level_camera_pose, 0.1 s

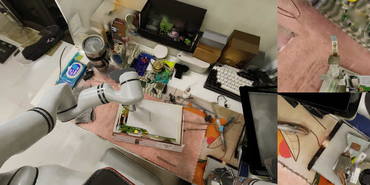R 305 644 -86, 2 100 1, 22 0 -98, 40. L -34 708 237, -4 98 17, 97 0 23, 30. Camera 752, 0 92 38, 100 0 0
R576661229502600501522500402040 L491677309496598517597500523030

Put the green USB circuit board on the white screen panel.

R576663229503600500518500402039 L493677306496598517597500523020
